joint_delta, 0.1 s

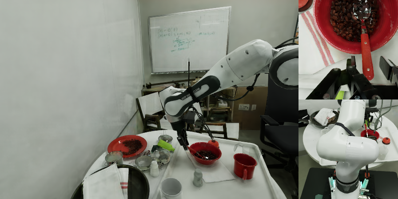R joints -4 62 -6 -64 -1 107 -20, 668 -121 85, -32 -7 -95, -23 97 1, 42. Camera 430 563 563, 54 -80 -27, -83 -55 -6

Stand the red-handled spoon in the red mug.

R500504499507499495500499
